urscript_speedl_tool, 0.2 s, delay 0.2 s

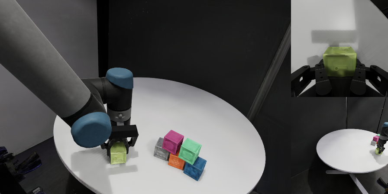R -50 479 470, 0 100 0, -98 0 -22, 45. Camera 515, 5 47 88, 99 -10 0

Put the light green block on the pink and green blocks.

speedl(in_tool([0.023, -0.097, -0.171, -0.02, 0.00, -0.35]), a=5)
rq_move(239)
